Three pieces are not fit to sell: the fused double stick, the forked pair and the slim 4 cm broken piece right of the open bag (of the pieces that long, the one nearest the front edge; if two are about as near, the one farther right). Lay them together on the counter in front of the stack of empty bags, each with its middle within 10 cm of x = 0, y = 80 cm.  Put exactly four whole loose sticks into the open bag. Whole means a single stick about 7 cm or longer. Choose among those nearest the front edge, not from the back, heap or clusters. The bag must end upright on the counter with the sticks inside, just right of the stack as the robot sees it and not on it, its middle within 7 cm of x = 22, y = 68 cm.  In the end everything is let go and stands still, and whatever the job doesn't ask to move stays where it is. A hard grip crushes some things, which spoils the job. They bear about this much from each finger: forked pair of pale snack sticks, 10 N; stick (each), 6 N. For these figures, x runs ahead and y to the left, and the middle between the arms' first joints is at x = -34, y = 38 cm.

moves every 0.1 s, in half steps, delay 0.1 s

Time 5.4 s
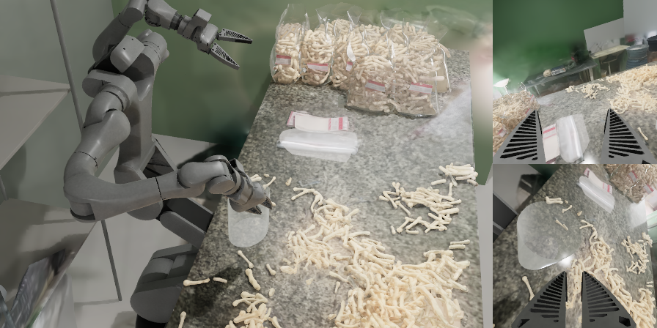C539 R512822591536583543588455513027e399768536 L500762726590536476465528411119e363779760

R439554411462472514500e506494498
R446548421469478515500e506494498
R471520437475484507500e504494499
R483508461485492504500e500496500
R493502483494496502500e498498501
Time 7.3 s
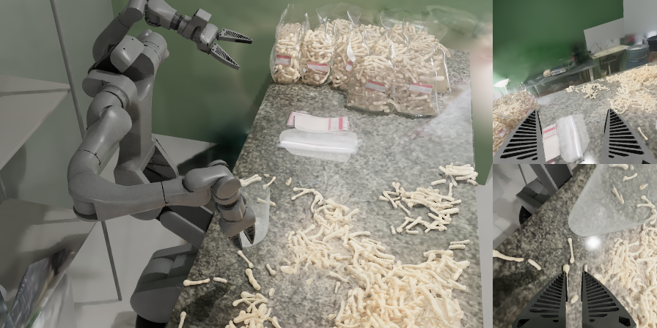C539 R499837572519595522585472544027e401767536 L500762726590536476465528411119e363779760

R542512541503484487500e523512502
R543516551503480487500e528510503
R543514559503476487500e534508503
R547508566502474485500e540506504
R543510575502470485500e543502505
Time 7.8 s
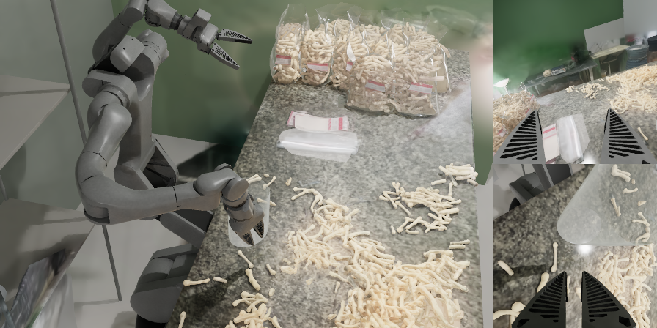C539 R508843584524593528573463557027e408769537 L500762726590536476465528411119e363779760

R536512579500466485500e547496506
R528510582498462486500e549490506
R517510580498458486500e551484505
R503512574497456488500e549476506
R488518563494456491500e549468506
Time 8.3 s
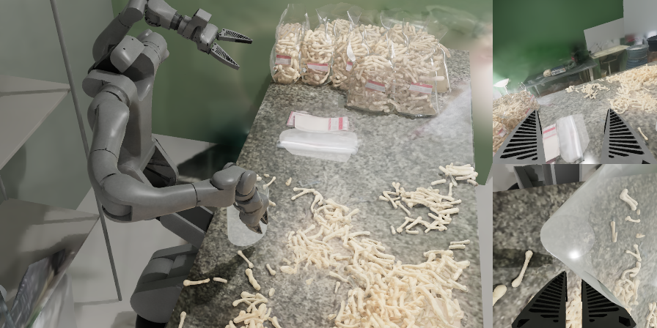C539 R511850603523591536547458578027e419768538 L500762726590536476465528411119e363779760

R478520549490456494500e549462506
R467520530489456499500e547454506
R455524510488458501500e541448506
R446524485484460502500e535442505
R440522462481462507500e530438504
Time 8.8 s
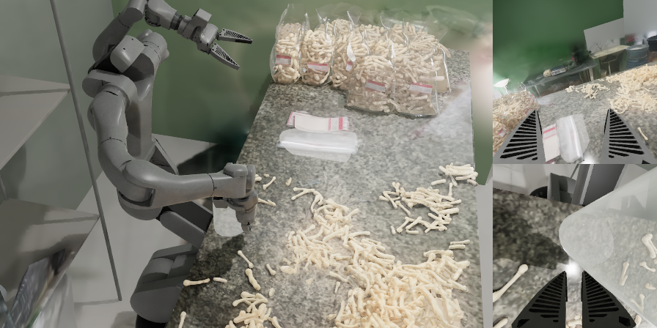C539 R499859611509594534513465593027e429758540 L500762726590536476465528411119e363779760

R438518438480466510500e526436505
R437514418480470510500e518434506
R437504405478474512500e512434505
R441494394477478514500e510436508
R441488389479482514500e506438507
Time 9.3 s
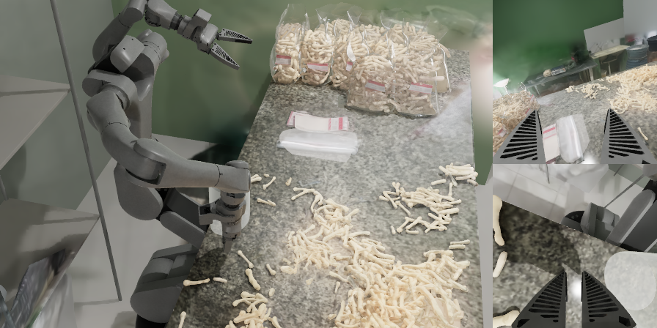C539 R480865592491598517489482598027e434744541 L500762726590536476465528411119e363779760

R446482390478488512500e499442504
R454476396480492511500e497448505
R459474409484494510500e497454505
R465476424486496508500e495462505
R475480445489498507500e495472503
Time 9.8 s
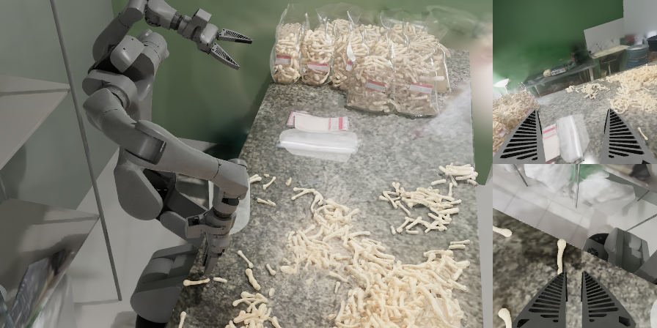C539 R466861567478598499480496598027e434732542 L500762726590536476465528411119e363779760

R484486465495498503500e499484502
R493494481e496490501
R494496493
R493500498
R493500498
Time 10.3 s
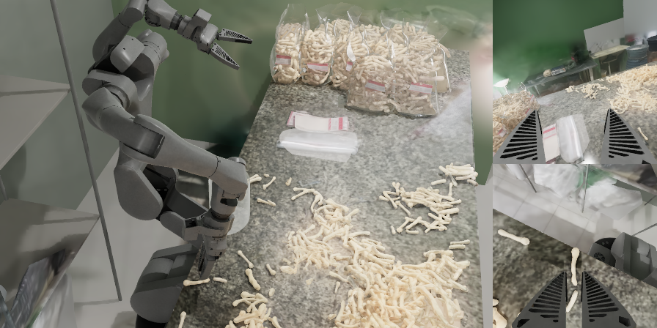C539 R464859561477597496479499598027e433728542 L500762726590536476465528411119e363779760

R493500498
R493500498
hold
hold
hold
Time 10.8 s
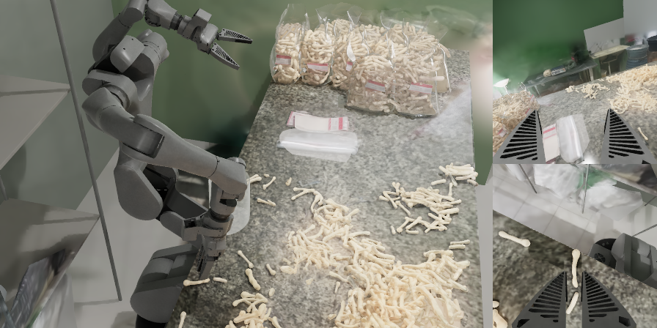C539 R463859561476597495479500598027e433729542 L500762726590536476465528411119e363779760

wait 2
R496516499500504500500e502508499
R484546496500506500500e498524494
R478554494501506502500e498532492
R484534494e498520494
R495512495
R500504494
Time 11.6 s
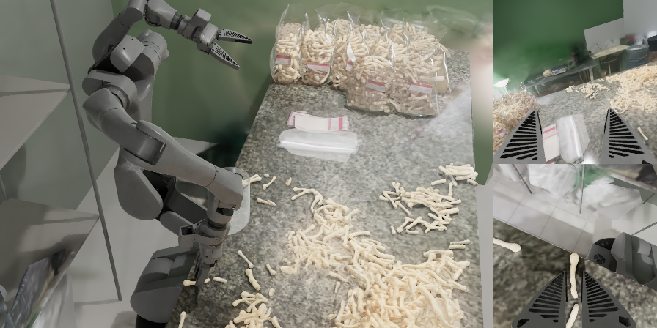C539 R461866561476597497483499598027e433732542 L500762726590536476465528411119e363779760

R500504494
R500504494
R500504494
hold
hold
hold
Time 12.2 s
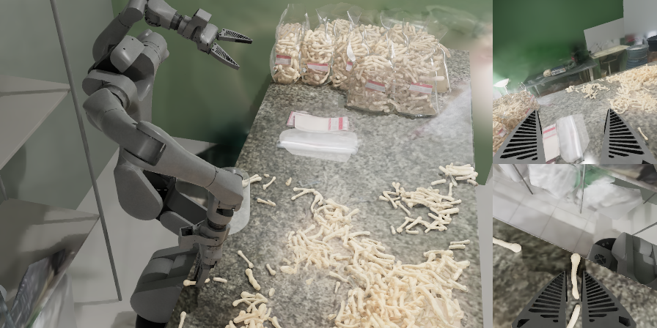C539 R461867560476597497483499598027e433732541 L500762726590536476465528411119e363779760

hold
R500500500500500500495
R500500500500500500495
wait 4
R500502500500500500492
R500502500500500500492
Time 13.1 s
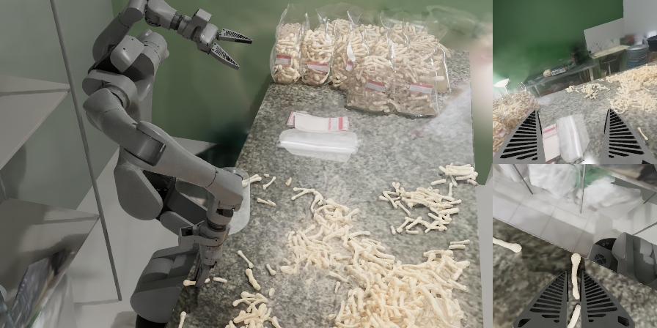C539 R461867560476597496483499598020e433732541 L500762726590536476465528411119e363779760

hold
hold
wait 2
R501500502499500498494
R500500500499500498494
R498500501
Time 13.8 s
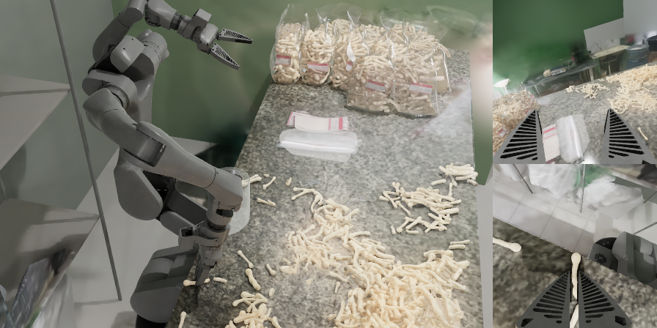C539 R461867560476597496483499598010e432732541 L500762726590536476465528411119e363779760

hold
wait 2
R500472500
R500446500
R505414511500498500500
R511396518501496498500
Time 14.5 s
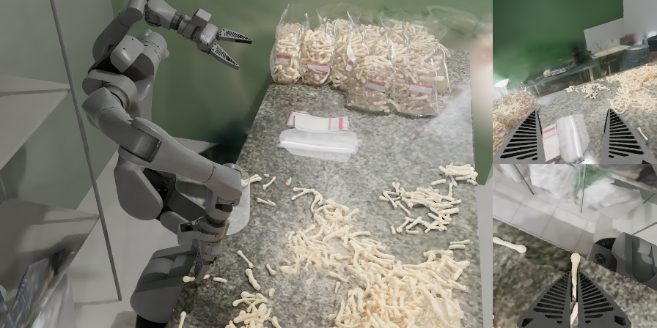C539 R461860560476597496483500598009e431728542 L500762726590536476465528411119e363779760

R523396533503490495500
R531404548504484493500
R540412564505480488500
R539418570507480488500
R540420572507480488500e507436533
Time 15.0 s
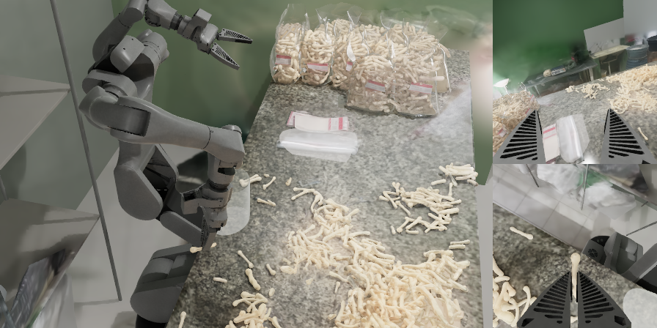C539 R468837571483599497471498596009e429715545 L500762726590536476465528411119e363779760

R538422573506480490500e508432539
R549420566503480487500
R545422569505480486500
R536424571508480490500
R536424571506480490500e506452540
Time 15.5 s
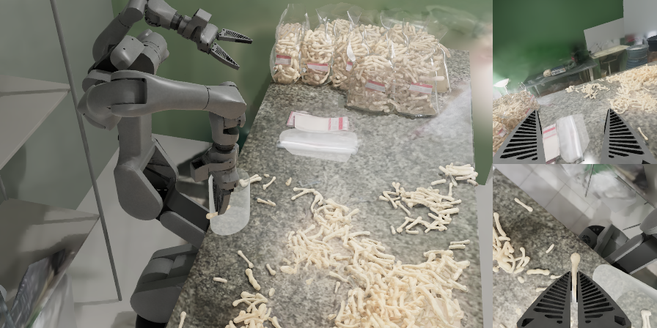C539 R479818590495600501455497589009e430703552 L500762726590536476465528411119e363779760

R522456536502488493500e502462531
R513482509
R505496503
hold
hold
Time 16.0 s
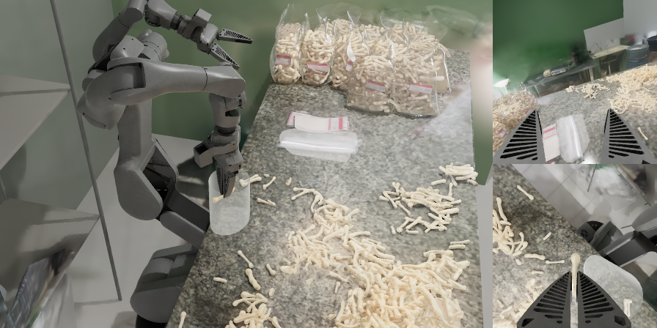C539 R483810596498600503448497586009e431697557 L500762726590536476465528411119e363779760

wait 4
R511500510499498498500e509492512
R532502533499488496500e525474539
R551506559497476495500e541460570
R553512575497468495500e548456588
R538518573497468497500e542464586
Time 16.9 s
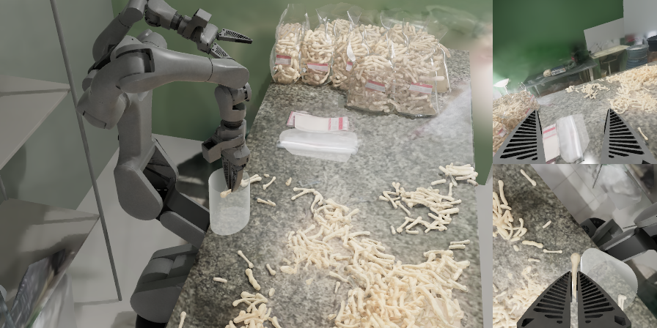C539 R490811605500600502439498579009e436692565 L500762726590536476465528411119e363779760

R518514551498478499500e527478563
R508506521498490501500e512490530
R505500503
hold
hold
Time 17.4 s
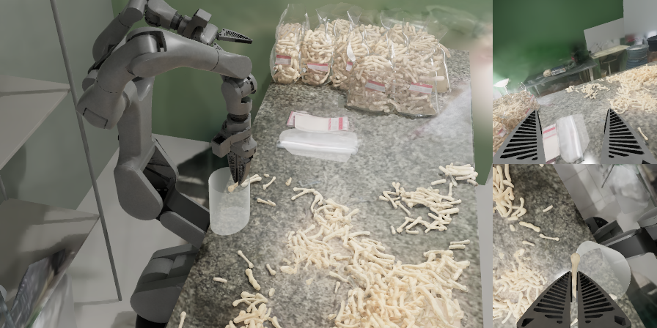C539 R493813614501600502429499570009e441687577 L500762726590536476465528411119e363779760

hold
R492500508e497494505
R468498535500498500500e488482516
R440496562e476468525
R423498562e467462530
R426500547e466466528
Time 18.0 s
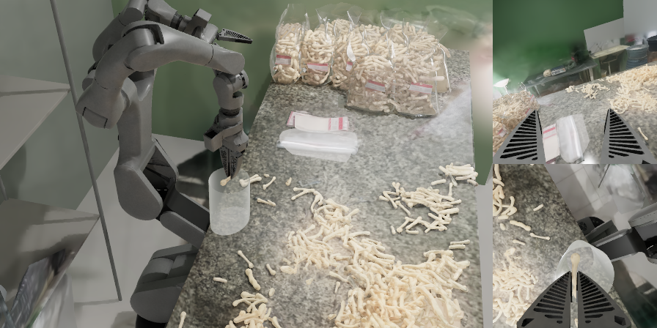C539 R485813622500600502428499570009e439684580 L500762726590536476465528411119e363779760

R449500526498502499500e474476519
R479500508e488488509
R494500502
hold
hold
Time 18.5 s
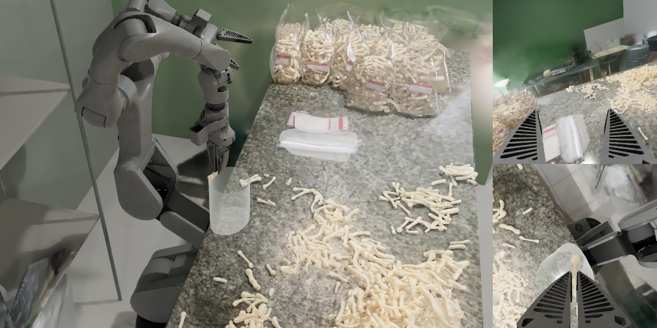C539 R477813627501600501429500570009e435680583 L500762726590536476465528411119e363779760

hold
hold
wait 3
R508520498e516510498
R526572495e551534499
R537640492e594568502
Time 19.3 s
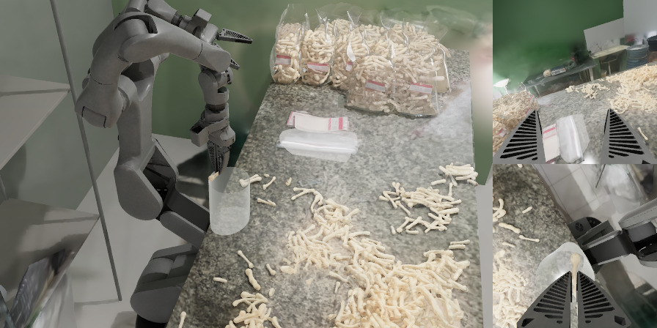C539 R479816628502600501429501570009e437682584 L500762726590536476465528411119e363779760

R533686491e616598506
R512698497e614614509
R490676503e593610508
R481620505e558578507
R486556502e526538503
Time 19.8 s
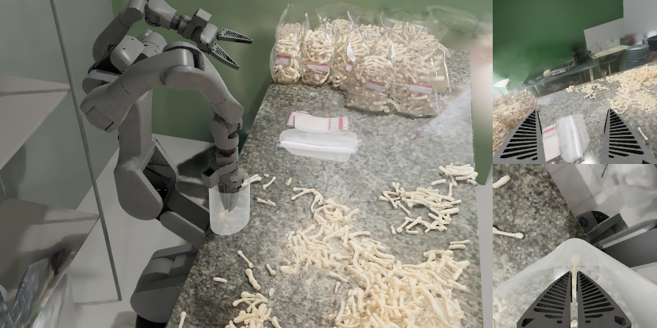C539 R484856627502600501429500571009e459702585 L500762726590536476465528411119e363779760

R497516497
R502504493
R502504493
R502504493
R502504493
R501502498
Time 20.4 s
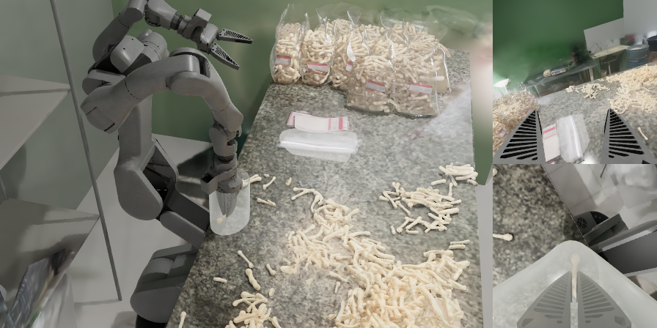C539 R483860627501600501429500570009e462706586 L500762726590536476465528411119e363779760

hold
hold
R502500499500500500519
R502498499500500500519
R499474498500500500511
R498452499
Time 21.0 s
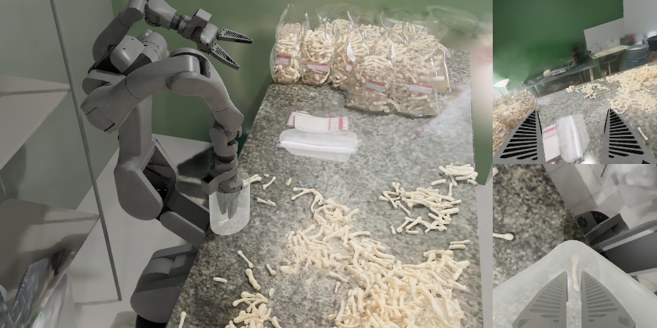C539 R483860626501600501429500570025e461705585 L500762726590536476465528411119e363779760

R496420501
R497400505
R501392502
R500390500
R500390500
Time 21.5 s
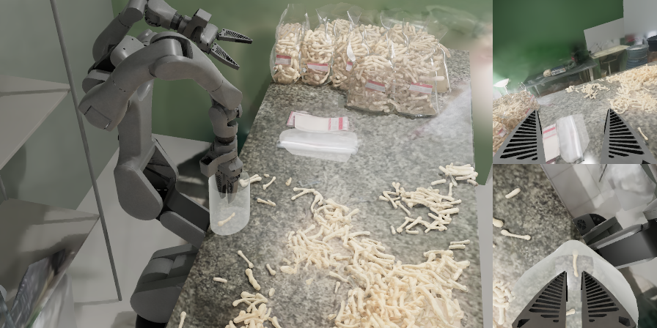C539 R483840626501600501429500570026e452693584 L500762726590536476465528411119e363779760

R502390501
R507396488498498501500
R514402474494496502500
R525418448489492505500
R529432432486488508500
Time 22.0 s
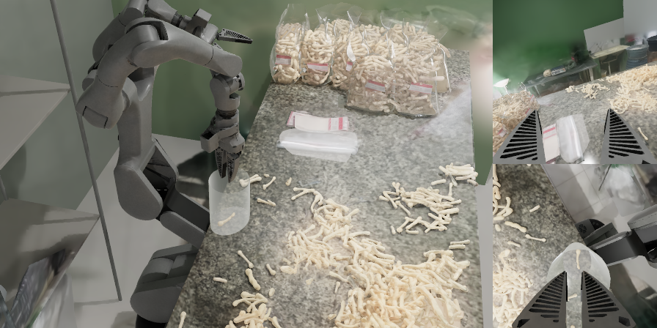C539 R485815621499600498427501568026e441684583 L500762726590536476465528411119e363779760

R514464459493494506500
R498492492e499498502
R495498503e496492509
hold
hold
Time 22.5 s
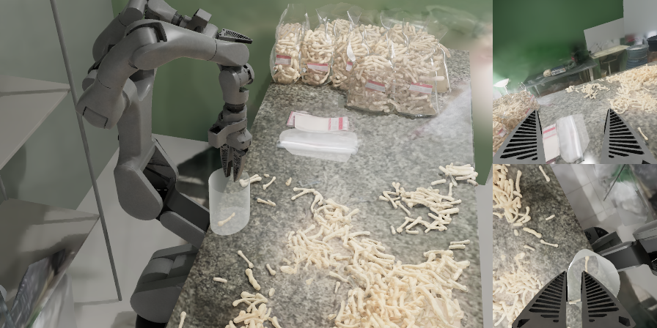C539 R488809614496600494424501565026e442685582 L500762726590536476465528411119e363779760

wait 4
R499512482496500501500e504504499
R494540425485498504500e515518486
R482580354471496508500e529540468
R457610300462492514500e537560451
R429622275458484522500e541576444
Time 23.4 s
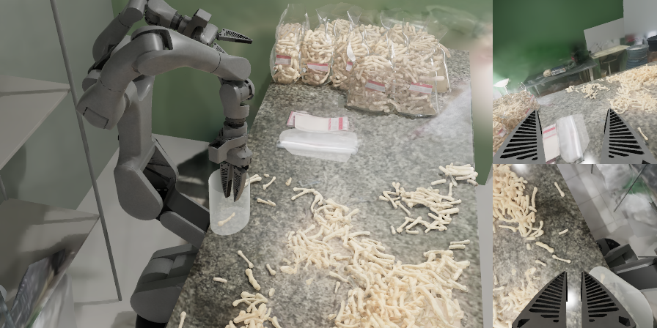C539 R487818593495597478422510562026e444690578 L500762726590536476465528411119e363779760

R407626274458476528500e540588440
R390622291463470531500e533596439
R382614322471464531500e524596442
R383602366479462528500e515590448
R395588408486466526500e510582458
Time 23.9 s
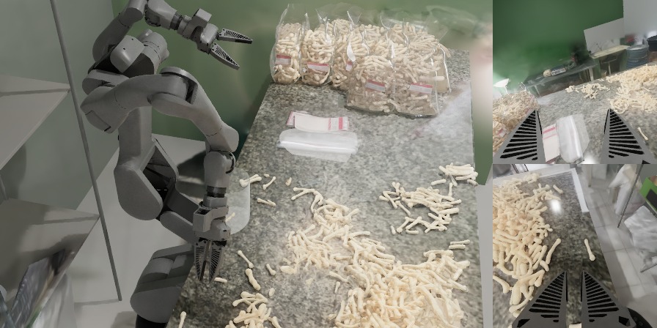C539 R467846538488582444407510535026e451710564 L500762726590536476465528411119e363779760

R414568440494474522500e504564468
R440542468498484515500e501538481
R470516489500494506500e500516492
R491504496
R497502497
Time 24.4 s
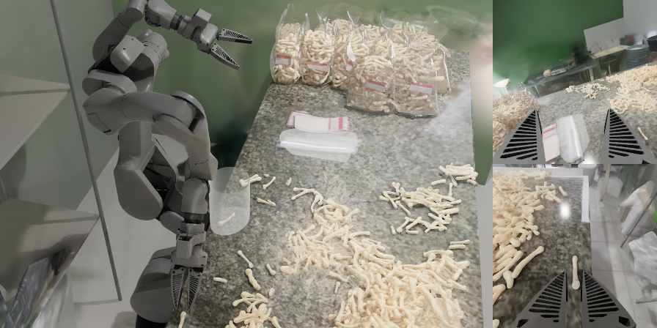C539 R453858527488578438402500518026e453721558 L500762726590536476465528411119e363779760

R497502497
R495500497
R497500497
R495500497
R495500497
hold
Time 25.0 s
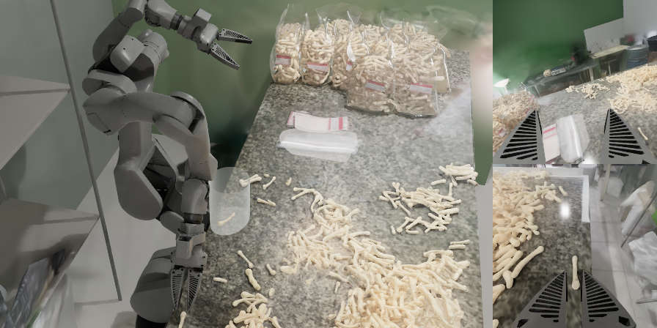C539 R453858527488578438402500518026e452721558 L500762726590536476465528411119e363779760

hold
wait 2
R498516486e500512494
R493546456e498532484
R491556453e495538483
R493534481e497522490
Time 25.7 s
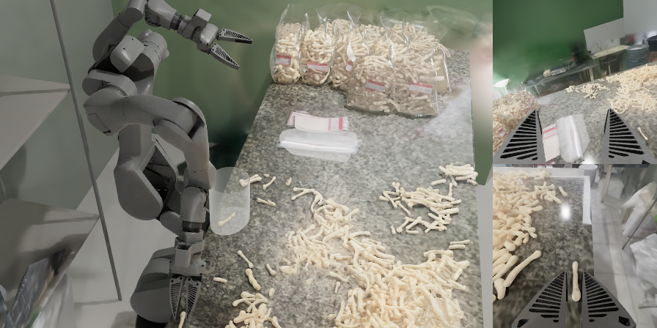C539 R451863521488577437402499518026e452724556 L500762726590536476465528411119e363779760

R500514500
R505506503
R507504504
R509502504
R509502502
R507502502
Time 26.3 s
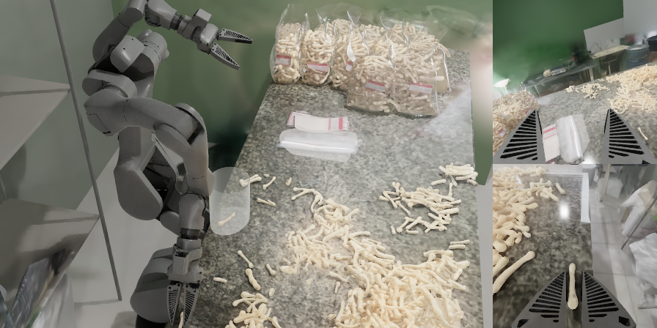C539 R450865519488577438402499518026e452727555 L500762726590536476465528411119e363779760

R502500501
R502500501
hold
R502502501500500500488
R501502502500500500488
R501502502500500500494
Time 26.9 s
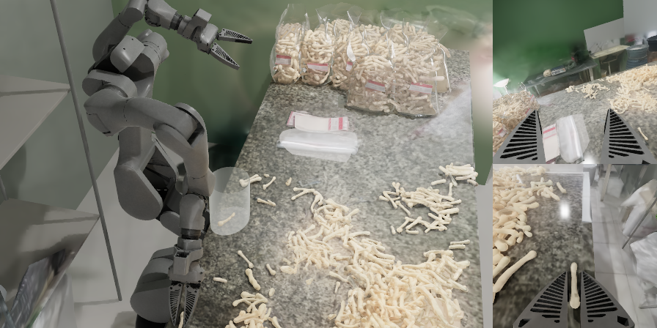C539 R451866519488578438402499518017e452727555 L500762726590536476465528411119e363779760

hold
hold
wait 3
R498500501500500500495
R499500498500500500495
R498500499
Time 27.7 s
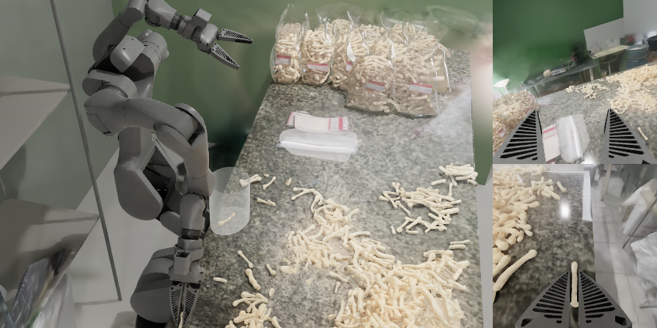C539 R451866520488578438402500518010e452726555 L500762726590536476465528411119e363779760

hold
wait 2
R498472501
R498444501
R495420520503504495500
R490410540504510491500
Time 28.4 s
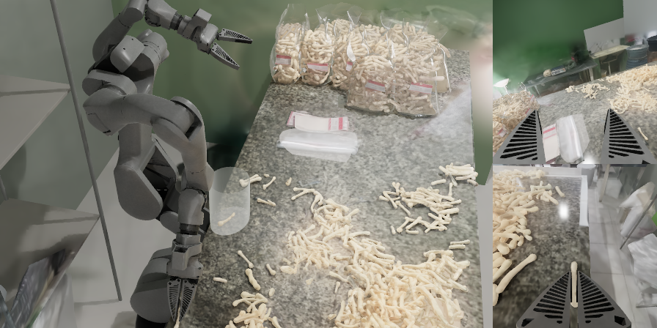C539 R449859521487578439402499519009e449720555 L500762726590536476465528411119e363779760

R475414561507514488500e437430488
R473422571508514485500e435438488
R469426577510516485500
R473428576510516485500
R475428575508516485500
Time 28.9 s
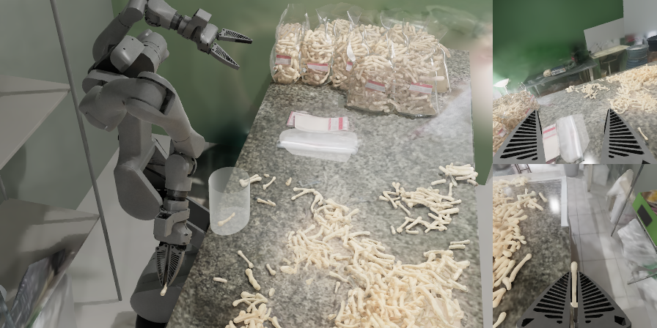C539 R440840538486584447406506533009e435703555 L500762726590536476465528411119e363779760

R475428575508516485500e436420532
R474428573510516483500e423416537
R475428575510516483500
R493456543505508488500
R507484511500500494500
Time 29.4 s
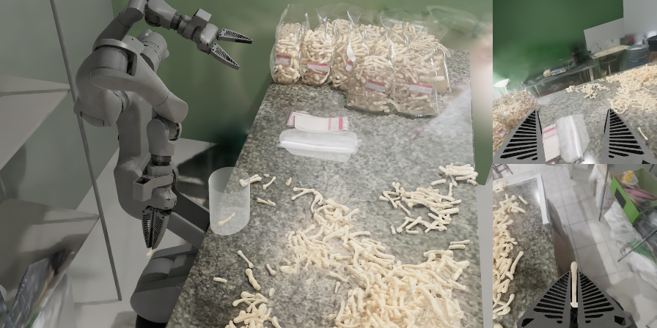C539 R431824557488589456413512548009e419687560 L500762726590536476465528411119e363779760

R505498503
hold
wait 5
R519498516503504497500e507500504
R564494562512512491500e525502508
R617486626524520483500e544508511
